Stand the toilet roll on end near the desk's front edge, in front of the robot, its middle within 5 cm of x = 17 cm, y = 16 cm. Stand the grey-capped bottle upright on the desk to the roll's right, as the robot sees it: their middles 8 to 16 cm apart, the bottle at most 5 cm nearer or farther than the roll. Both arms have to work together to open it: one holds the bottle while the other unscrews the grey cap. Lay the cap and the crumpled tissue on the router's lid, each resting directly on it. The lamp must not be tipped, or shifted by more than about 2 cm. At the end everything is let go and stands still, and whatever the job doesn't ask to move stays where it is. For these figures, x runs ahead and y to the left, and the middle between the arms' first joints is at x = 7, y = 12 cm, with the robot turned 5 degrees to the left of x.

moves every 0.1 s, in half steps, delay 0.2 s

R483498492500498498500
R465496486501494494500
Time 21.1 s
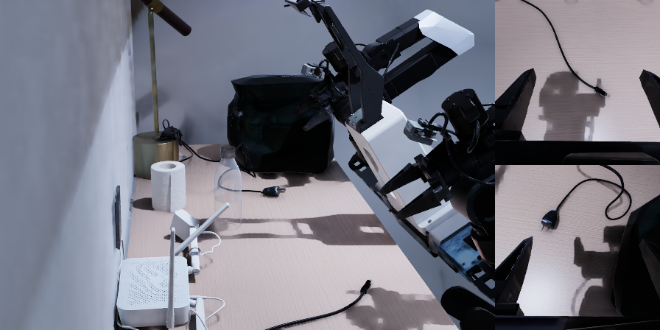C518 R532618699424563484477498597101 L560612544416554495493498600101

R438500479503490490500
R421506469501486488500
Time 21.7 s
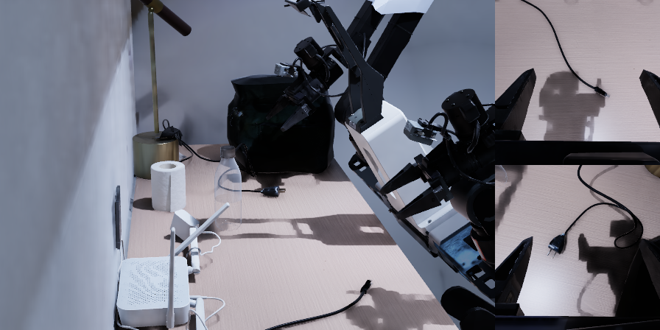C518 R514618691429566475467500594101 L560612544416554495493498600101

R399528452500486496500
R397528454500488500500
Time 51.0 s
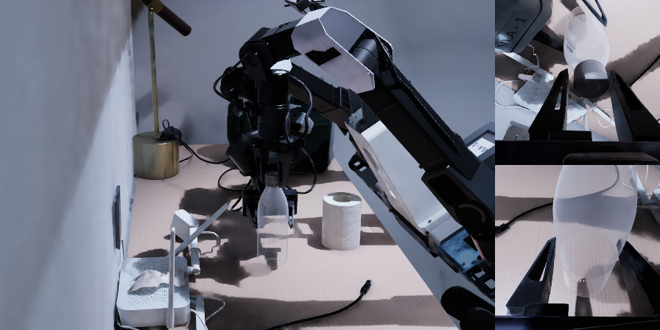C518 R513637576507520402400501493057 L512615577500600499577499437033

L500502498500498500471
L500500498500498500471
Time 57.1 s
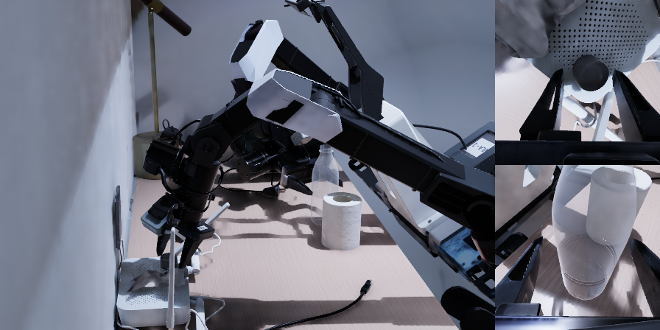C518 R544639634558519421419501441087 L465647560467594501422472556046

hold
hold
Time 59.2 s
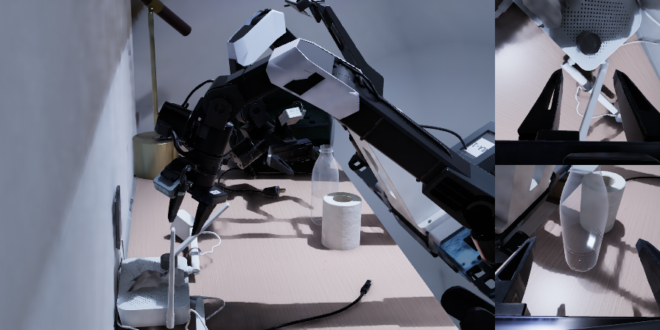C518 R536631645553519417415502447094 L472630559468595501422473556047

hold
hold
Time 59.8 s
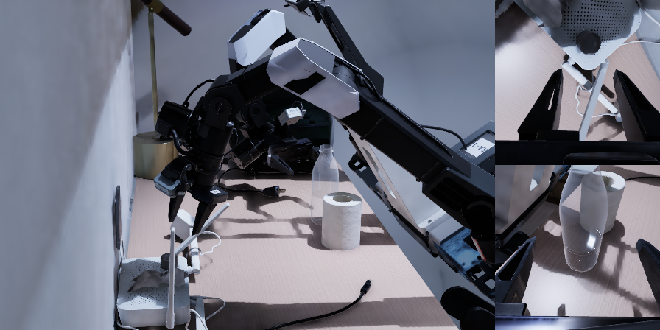C518 R536631645552519417415502447094 L472629559468595501422473556047

hold
hold
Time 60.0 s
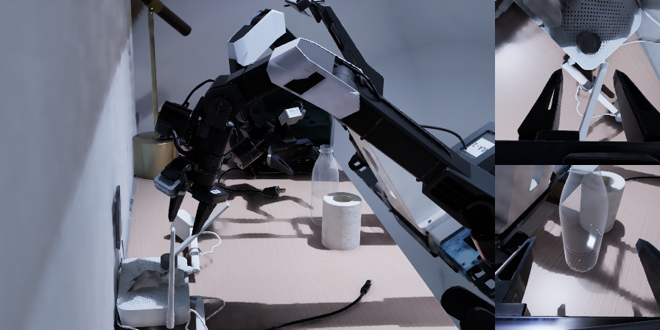C518 R536631645552519417415502447094 L472629559468595501422473556047

hold
hold
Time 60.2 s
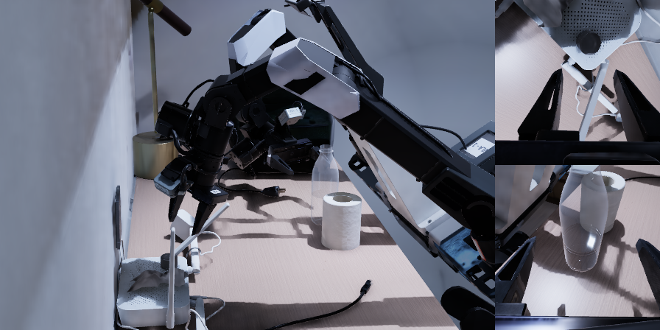C518 R536631645552519417415502447094 L472629559468595501422473556047

done
